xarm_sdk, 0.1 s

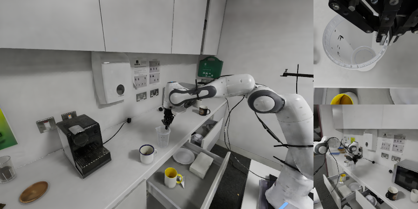R 702 115 120, -2 10 -99, -1 -100 -10, 8. Camera 247 785 628, 60 -71 -37, -76 -65 1
arm.set_servo_cartesian([701.5, 114.9, 120.3, -174.3, 1.0, -0.7])
arm.set_gripper_position(80)

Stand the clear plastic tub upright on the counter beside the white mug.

arm.set_servo_cartesian([702.9, 114.9, 118.1, -174.3, 0.7, -0.8])
arm.set_gripper_position(3)
